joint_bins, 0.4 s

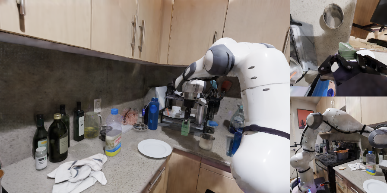R joints -35 21 -18 -100 8 121 -70, 409 -508 176, 1 -1 -100, -22 97 -2, 55. Camera 92 448 502, 58 -80 -17, -80 -60 8

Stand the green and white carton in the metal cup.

115 125 123 126 129 127 111 158
